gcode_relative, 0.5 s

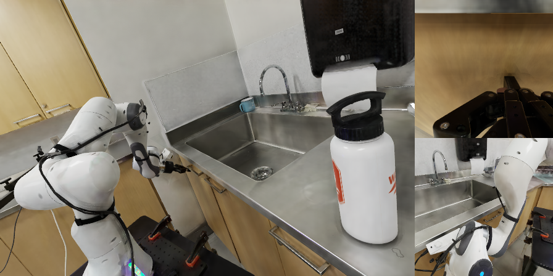R 612 396 -138, 74 -33 -58, -40 -92 1, 1. Camera -67 -581 400, 65 69 -31, 61 -72 -32

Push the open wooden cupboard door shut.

G91 G1 X0.0 Y-0.1 Z-0.3 A0.2 B0.0 C0.0 S0.0
